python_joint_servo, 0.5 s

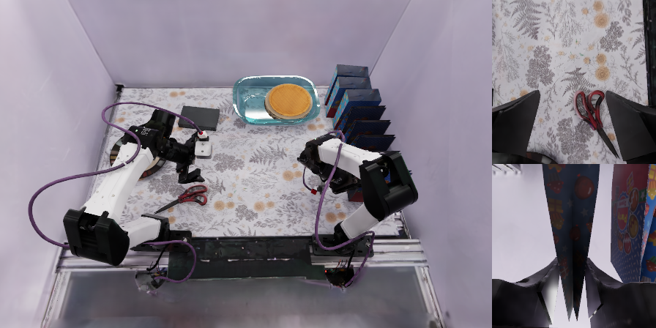R joints 27 90 50 -84 45 -48, 179 -371 151, -3 -82 -57, 100 -2 -2, 29. L joints -12 64 58 -64 47 73, 193 158 192, 8 -77 -63, -99 1 -13, 88. Camera -220 27 942, 49 0 -87, 2 -100 1
right.servo_j([0.473, 1.572, 0.880, -1.472, 0.792, -0.843])
right.gripper.move(0.029)
left.servo_j([-0.211, 1.118, 1.016, -1.110, 0.828, 1.269])
left.gripper.move(0.088)

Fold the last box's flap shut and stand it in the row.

right.servo_j([0.472, 1.573, 0.884, -1.480, 0.871, -0.849])
right.gripper.move(0.000)
